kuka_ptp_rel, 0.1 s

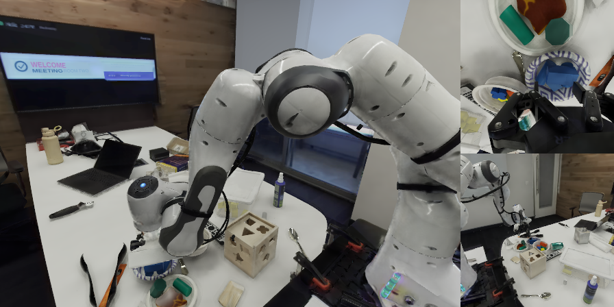R joints 51 57 -17 -100 -16 161 82, 565 357 88, 30 -17 -94, 42 91 -3, 64. Camera -15 572 669, 70 -63 -35, -66 -75 3

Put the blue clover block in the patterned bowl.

PTP_REL {A1 -3.47, A2 -0.95, A3 2.33, A4 -0.97, A5 -1.09, A6 0.51, A7 -4.97}
GRIP(59.8)
